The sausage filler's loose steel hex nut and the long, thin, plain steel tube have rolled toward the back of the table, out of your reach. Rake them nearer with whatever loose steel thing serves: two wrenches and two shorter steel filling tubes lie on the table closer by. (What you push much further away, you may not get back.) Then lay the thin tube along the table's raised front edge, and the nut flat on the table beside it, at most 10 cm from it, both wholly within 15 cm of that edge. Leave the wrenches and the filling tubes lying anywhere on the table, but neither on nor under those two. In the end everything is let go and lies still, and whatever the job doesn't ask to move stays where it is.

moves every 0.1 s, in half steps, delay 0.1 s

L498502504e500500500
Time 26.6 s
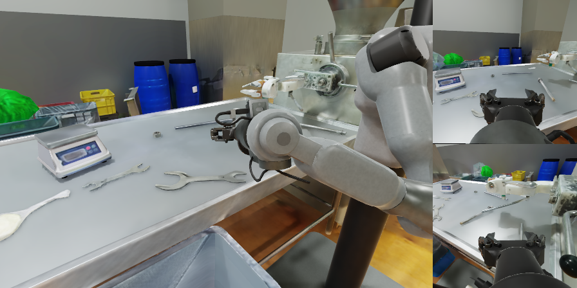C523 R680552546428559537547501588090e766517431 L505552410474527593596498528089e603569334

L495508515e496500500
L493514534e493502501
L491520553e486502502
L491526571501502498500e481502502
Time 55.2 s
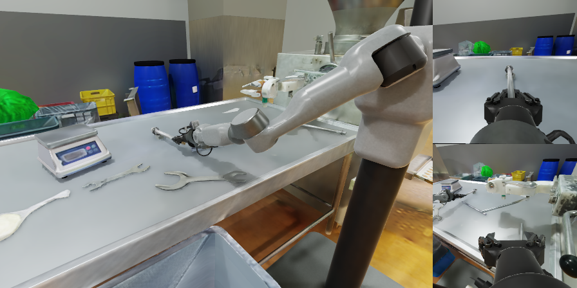C523 R680552546428559537547501588090e766517431 L442607522436532570574502567020e528550396

L550500455e506514426
L546504449
L550502450
L554500450
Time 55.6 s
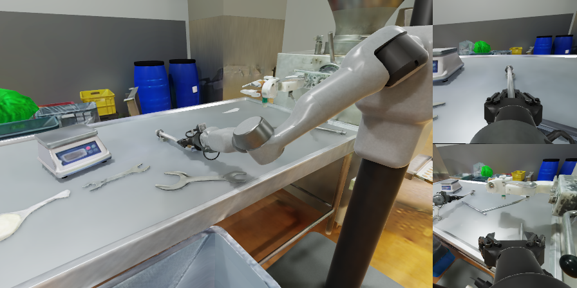C523 R680552546428559537547501588090e766517431 L449607514436532570574501567020e528552384

L551502453
L549502452
L552500449
L548502449
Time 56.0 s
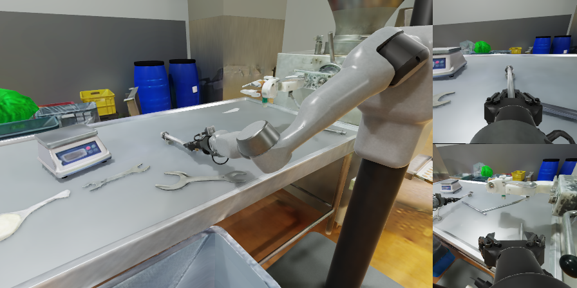C523 R680552546428559537547501588090e766517431 L460607502436532570574501567020e529550370

L550502450
L551502447
L547502451
L543502456
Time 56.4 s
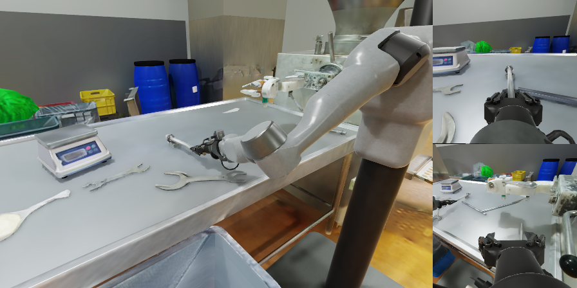C523 R680552546428559537547501588090e766517431 L468607493436532570575501567020e530547360

L538500460e510488459
L524502472e509494471
L517496482
L514490480
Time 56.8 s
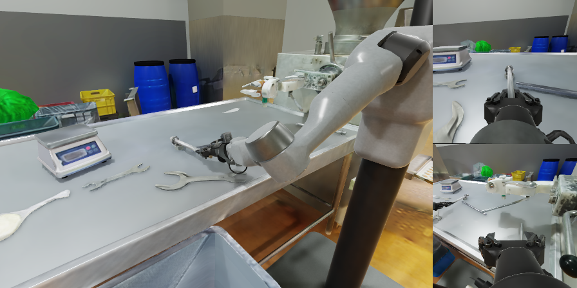C523 R680552546428559537547501588090e766517431 L475607487437532571575501566020e531544353

L504468491
L496448503
L492456507
L496482503
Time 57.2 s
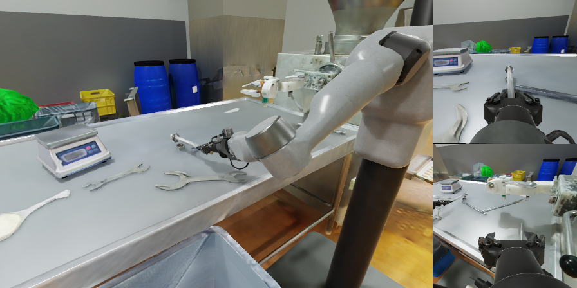C523 R680552546428559537547501588090e766517431 L475600486437532571575501566020e530541351

L502506496
L502506496
L502506496
L502504496
L499502497
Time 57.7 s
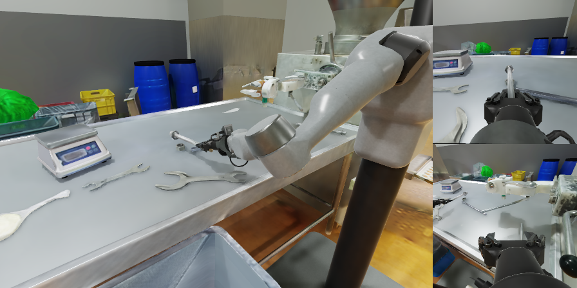C523 R680552546428559537547501588090e766517431 L475599486437532571575501566020e530540351

hold
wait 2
L475500502500502500490
L449500505500504500490
L424498502500504500490
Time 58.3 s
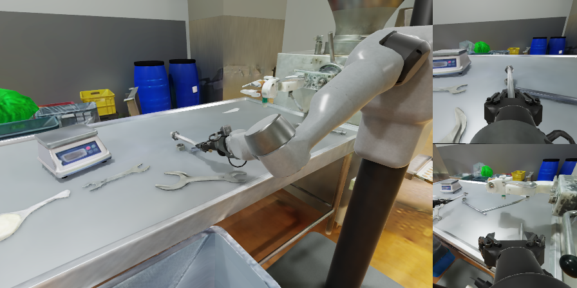C523 R680552546428559537547501588090e766517431 L472600487439533572577501564020e529540352

L417496503498504499490
L422496501
L425494505500502500490
L427496510499504497490
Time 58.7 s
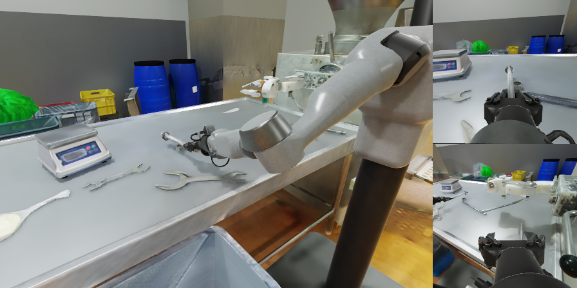C523 R680552546428559537547501588090e766517431 L458600488442534574579501561020e527539355

L422496506498502499490
L421502505498502499490
L424514507496502498490
L437516502496502498490
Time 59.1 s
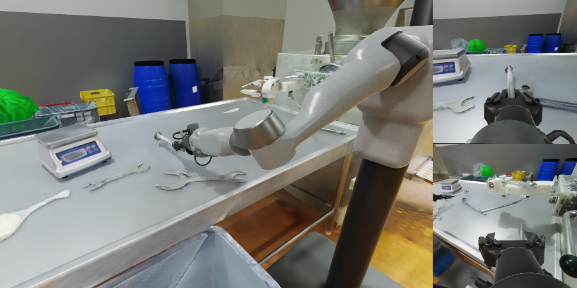C523 R680552546428559537547501588090e766517431 L445600490445536575581501558020e526540360

L461532499495500496490
L478544499494500495490
L490546502494500495490
L493528501
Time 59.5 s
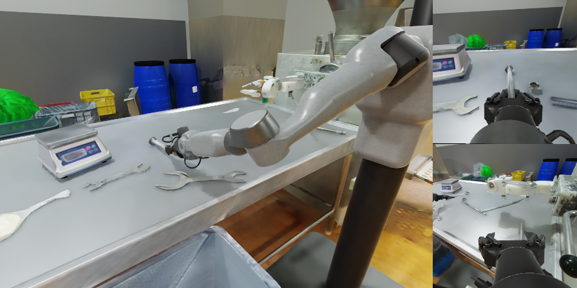C523 R680552546428559537547501588090e766517431 L438606490447540575582501558020e525542367

L499534497495500496490
L502538496495500496490
L504536497495500496490
L505532498495500496490
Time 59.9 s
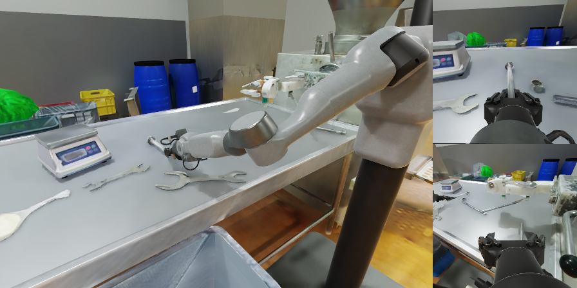C523 R680552546428559537547501588090e766517431 L437610490447542574582501558020e525544370

L504526497
L505524498
L505522498496500498490
L504522500
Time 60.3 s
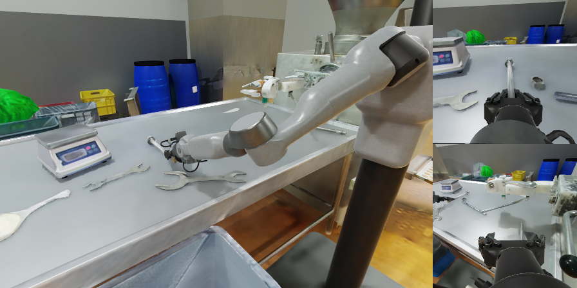C523 R680552546428559537547501588090e766517431 L437613490448543574582501558020e525545371

L504524500495500496490
L504520500
L504514500498500499523
L505512498498500499523
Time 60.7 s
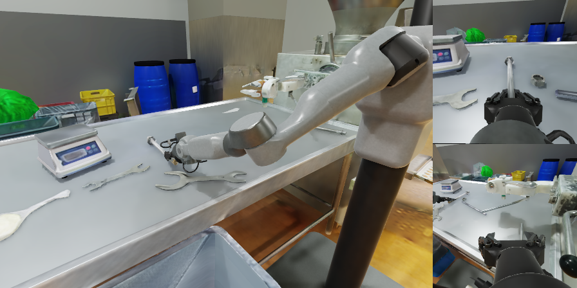C523 R680552546428559537547501588090e766517431 L437615490448544573582501558022e525545372

L505512498499500497519
L505512498499500497505
L505512498
L504510500
